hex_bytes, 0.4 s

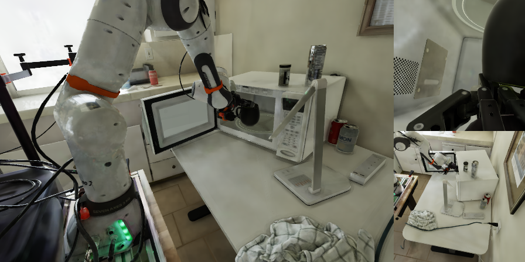R 269 325 949, 88 40 27, -37 19 91, 6. Camera 518, -4 42 91, 100 9 0

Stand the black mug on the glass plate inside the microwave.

83985E8F1800800800FE9
